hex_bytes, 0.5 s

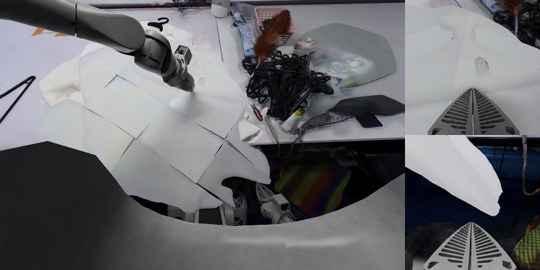R 268 820 188, -18 56 81, 97 0 22, 0. L -54 532 547, 21 85 48, 91 0 -41, 0. Base. Head 0 60. Camera 653, 0 86 50, 100 1 0

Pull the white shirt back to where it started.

7DB8048887FF7F4805FFF800800800800800800FFF800800800800800
